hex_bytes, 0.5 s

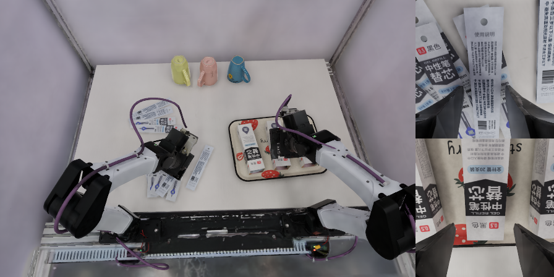R 260 820 367, -3 88 48, 100 -1 8, 72. L -134 884 323, 14 94 31, 85 5 -53, 48. Camera 907, -1 89 46, 100 1 0

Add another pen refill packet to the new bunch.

8008008008008008001FA8057F97C980C7FE7FFA75
